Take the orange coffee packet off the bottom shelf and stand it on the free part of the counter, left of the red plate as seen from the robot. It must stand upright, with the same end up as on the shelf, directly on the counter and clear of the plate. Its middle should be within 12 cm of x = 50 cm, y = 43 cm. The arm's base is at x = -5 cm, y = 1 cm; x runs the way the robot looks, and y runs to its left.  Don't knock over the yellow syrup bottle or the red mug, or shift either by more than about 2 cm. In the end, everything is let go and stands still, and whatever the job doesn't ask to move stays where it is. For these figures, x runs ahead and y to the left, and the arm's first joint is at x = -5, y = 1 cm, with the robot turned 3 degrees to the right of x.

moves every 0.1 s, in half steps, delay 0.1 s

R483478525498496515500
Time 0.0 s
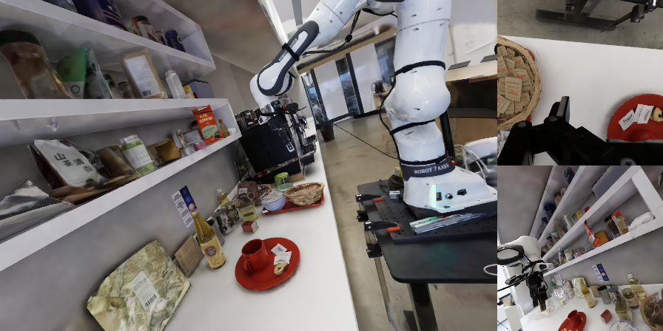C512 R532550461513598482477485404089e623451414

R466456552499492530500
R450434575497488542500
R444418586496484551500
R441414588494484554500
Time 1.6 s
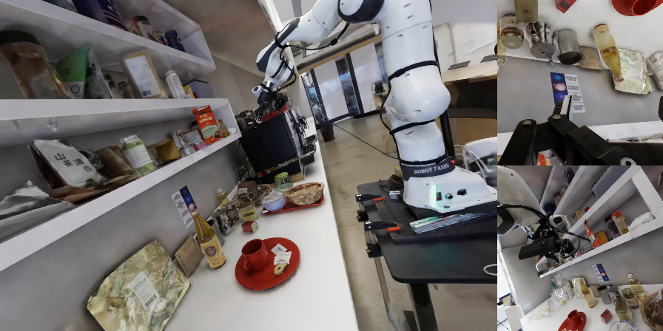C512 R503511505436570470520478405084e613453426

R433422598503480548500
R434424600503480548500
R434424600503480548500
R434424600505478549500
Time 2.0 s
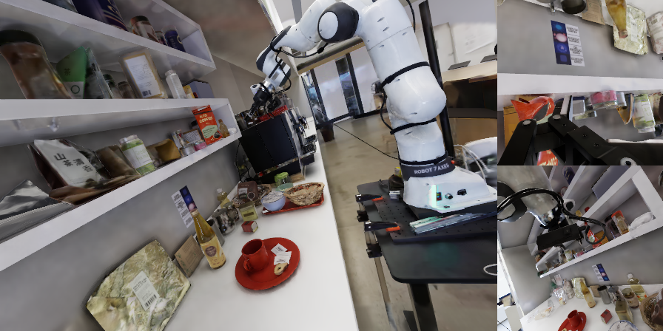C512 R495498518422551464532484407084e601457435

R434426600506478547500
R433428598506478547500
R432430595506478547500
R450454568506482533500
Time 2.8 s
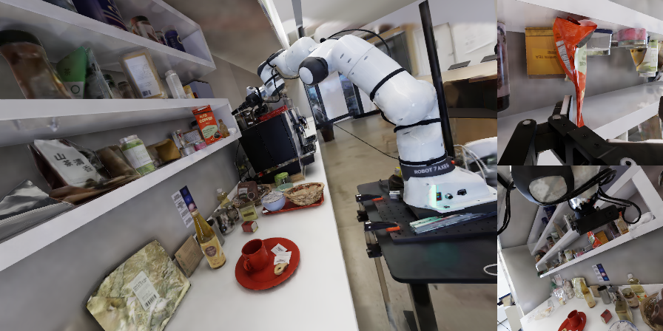C512 R482484538413522455545497411084e586476459

R498484499504494505500
R500490500
hold
hold
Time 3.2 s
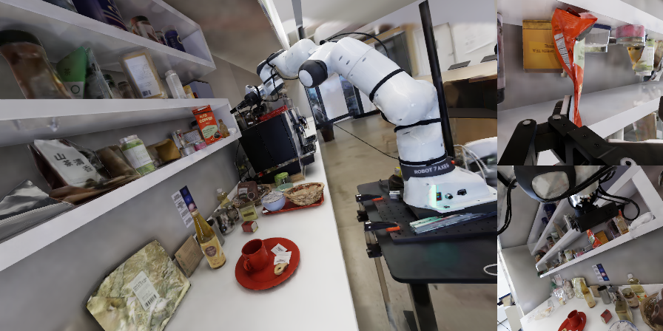C512 R482482538414521453548500412084e586478460

hold
hold
hold
hold
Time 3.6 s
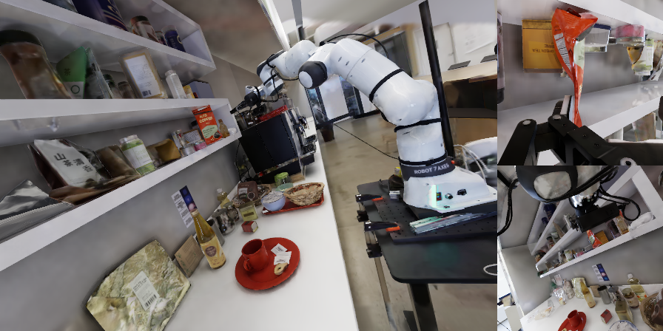C512 R482482538414521453548500412084e586479461

hold
R472492500499502502488
R443484500497504505488
R418482502496506507491
R400484505494508506493
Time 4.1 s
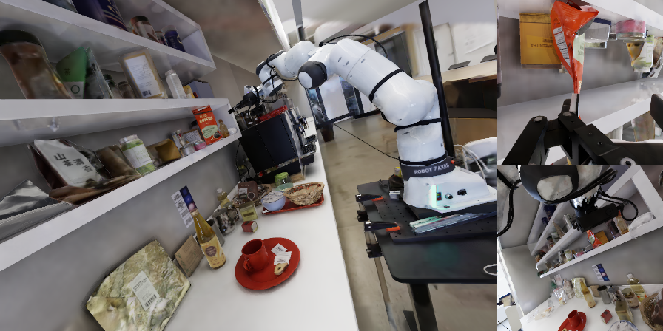C512 R479480537414518452549501413071e585479461

R391486505494510503493
R400488505495510502493
R407492498496508500494
R419494493497508498495
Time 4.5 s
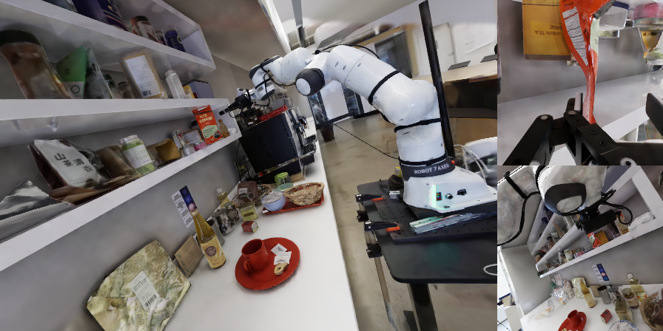C512 R465478536413514453548502412064e580484463

R429496492498508496500
R439498490498506496500
R448498494498506496500
R455498498498506496500
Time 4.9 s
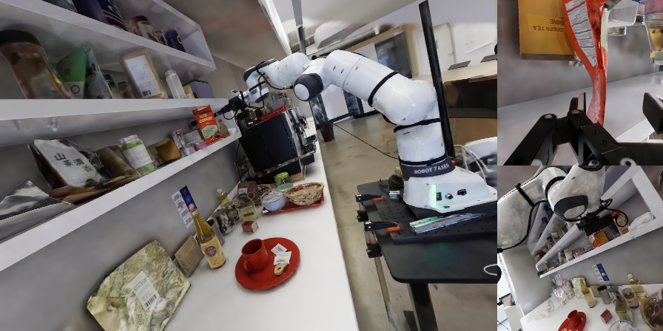C512 R456478533413514453548502412059e577488464

R462500502496508495500
R465500501495508497500
R468500500497508498500
R468498500497508498500
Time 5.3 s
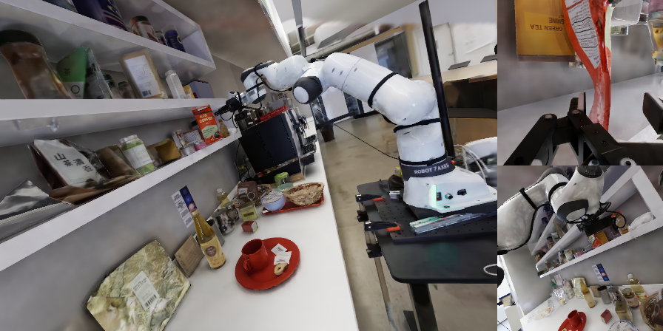C512 R453478531413514453548502412059e575490464

R471498502498508496500
R476498505498508496460
R482500508498506496460
R485500510498506496460
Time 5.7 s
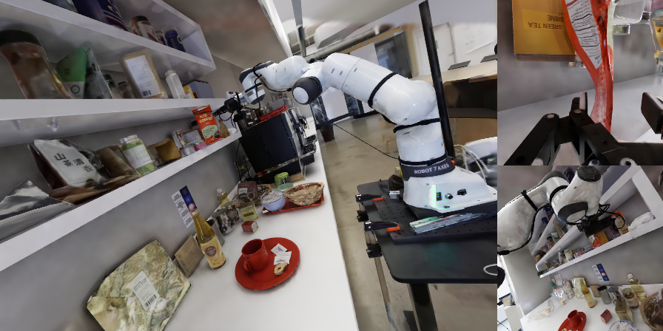C512 R451477530413514453547502412051e574490464

R485502510497506498460
R487502511495508497465
R491500508497506498475
R494498503498504499485
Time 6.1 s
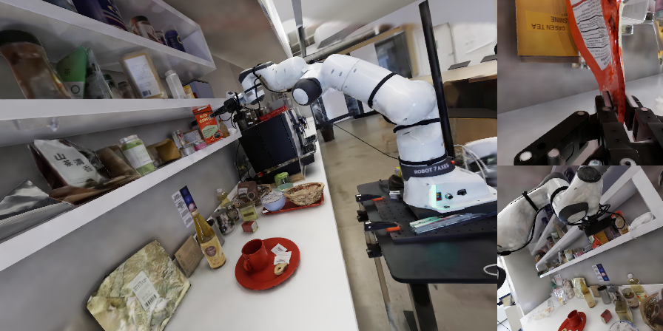C512 R450478531412514455546501411013e574491464

R496498500498502499490
R497498498500502500491
R498498499500500500492
R501500498500500500492
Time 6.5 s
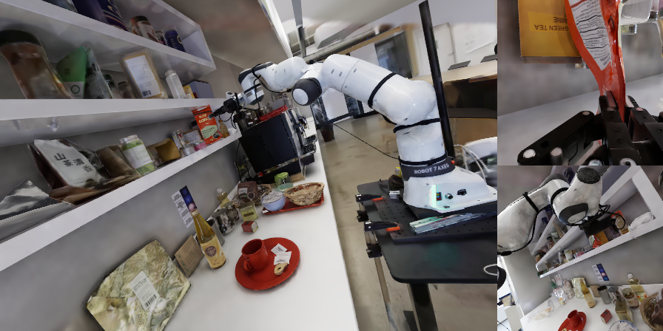C512 R449478532411514456545500411008e574491464

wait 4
R503496499
R503494499
R503494499
R503494499
R503494499
R503494499
R503494499
R503494499
R503496499
hold
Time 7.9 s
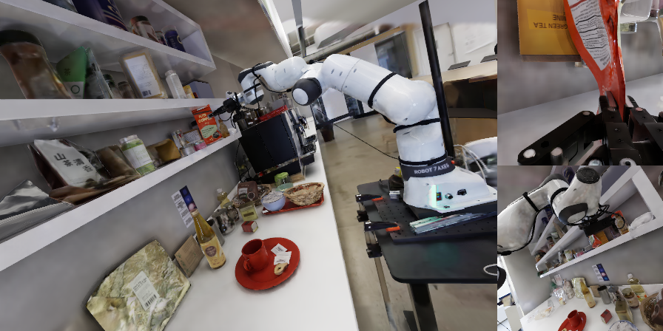C512 R449477531411514456545500411008e574491464

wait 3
R514502496
R527504492
R551504483
R572506474
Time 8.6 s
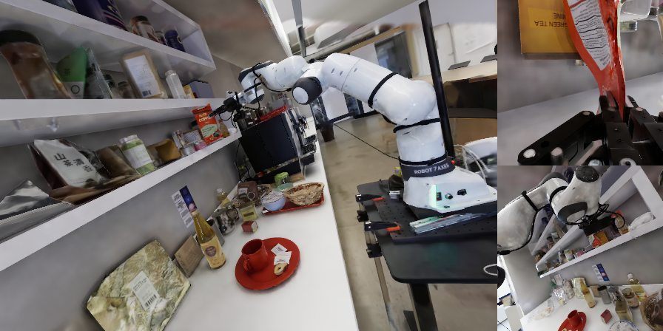C512 R450476532411513456544499410008e575489463

R590506459
R602506450
R608506444
R612508440
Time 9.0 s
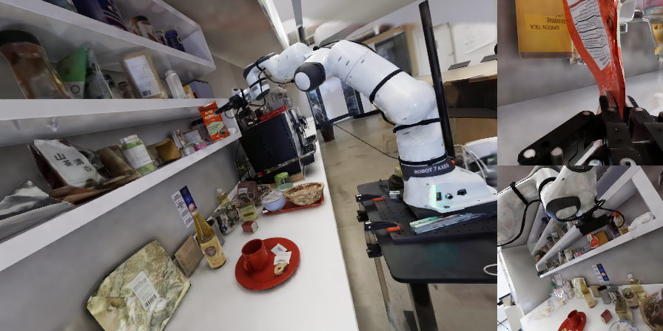C512 R460476531411514457543498410008e580479457

R623508434
R632508430
R642516413502494504493
R650524399503494502493
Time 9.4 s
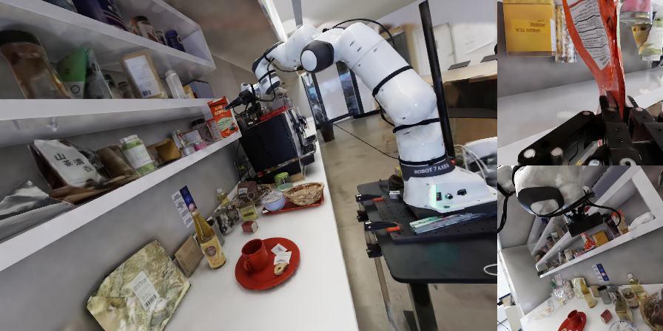C512 R476476527411515457543498410008e589467448

R623546365502490504493
R595564338501486503493
R547584315500482504493
R510598308500480504493
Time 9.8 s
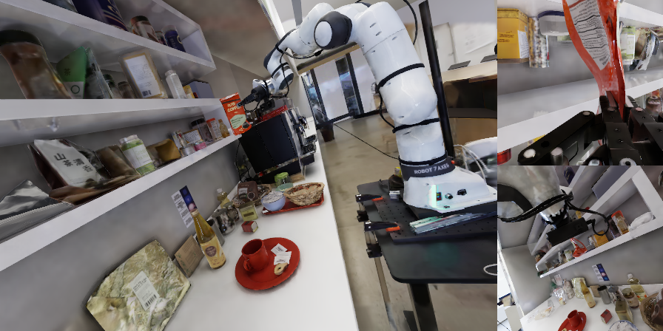C512 R492480513412515454546498411008e602458437

R486604310502482504493
R476608316505482503493
R476604320505482503493
R479600327505484503493
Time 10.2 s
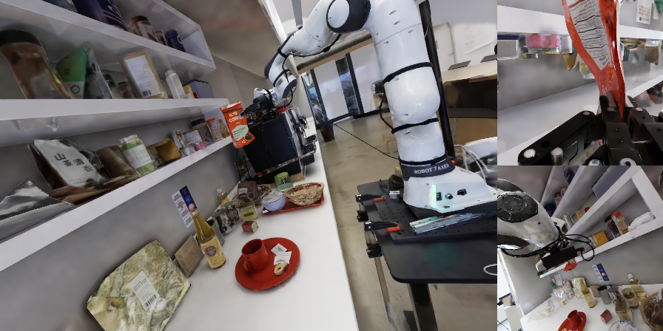C512 R489494488417513445555496417008e608454429

R480598332505484503493
R479594334505484503493
R478590336504486505493
R475588338503486506493
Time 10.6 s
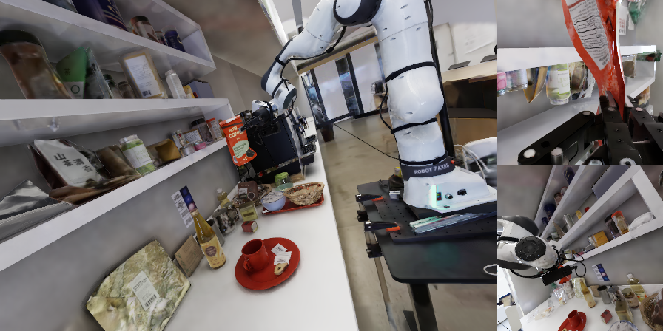C512 R484510464424515437563496423008e609453424

R474588340503486506493
R473590342503486506493
R472590344503486506493
R470594347504486505493
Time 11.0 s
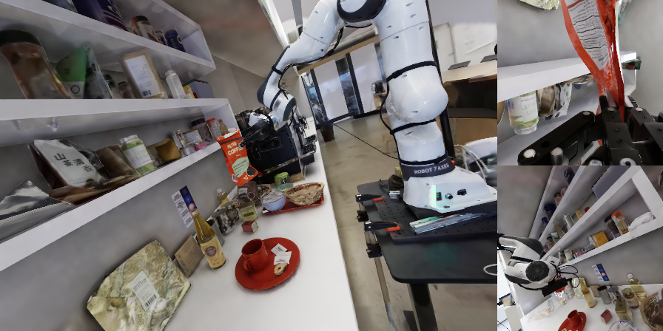C512 R480523440429514431570495428008e607453422

R467598348504486505493
R464600349504486505493
R464600349503486506493
R463602350503486506493
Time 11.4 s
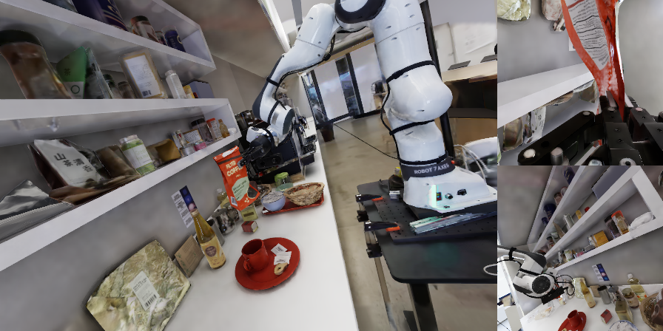C512 R475536416435514425575495434008e601454420

R463602350504486505493
R460602351504484505493
R459602350504484505493
R453600352503484506493
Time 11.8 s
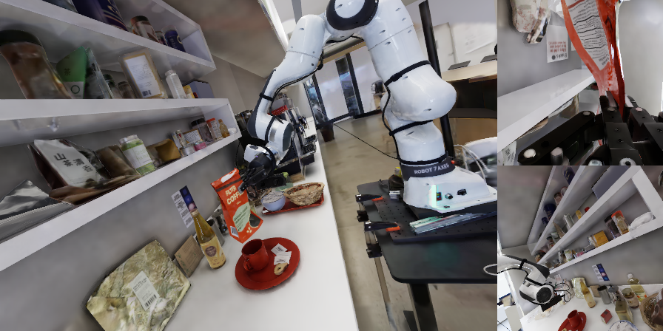C512 R471550393442513420580495441008e590457419

R451602355503484506493
R450606357503484506493
R450614366503486506493
R452620374503486506493
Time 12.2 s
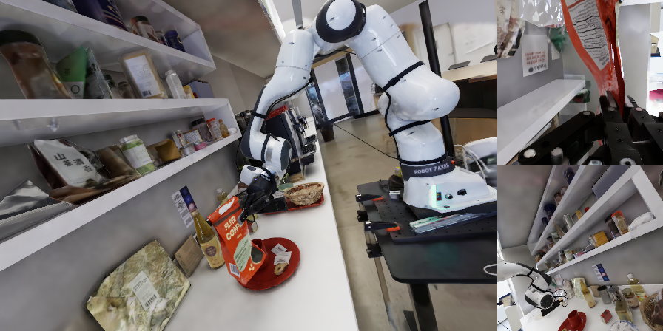C512 R467563371449513415585495448008e576464416

R456628395503490506493
R462634414503492506493
R469628445503496506493
R474622469503498506493
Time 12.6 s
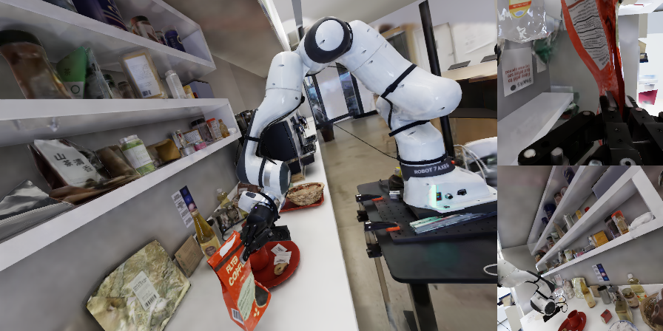C512 R463580356454513412588495453008e562474413

R480602486503500506493
R484582491502500508493e451562481
R486558492501500507493e464548478
R489540491501498507493
